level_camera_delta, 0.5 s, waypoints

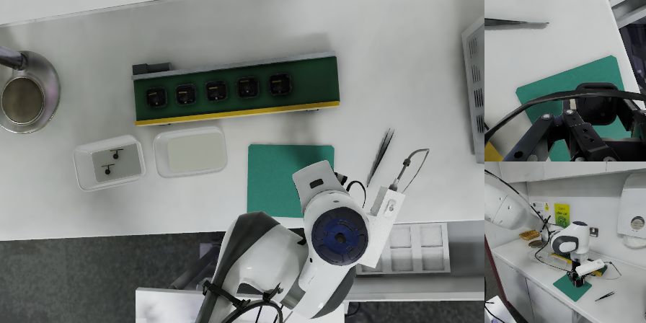R 34 825 -93, -1 100 2, -36 1 -93, 47. Camera 917, -17 99 -1, 99 17 0

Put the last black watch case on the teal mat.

R420554532498449498460
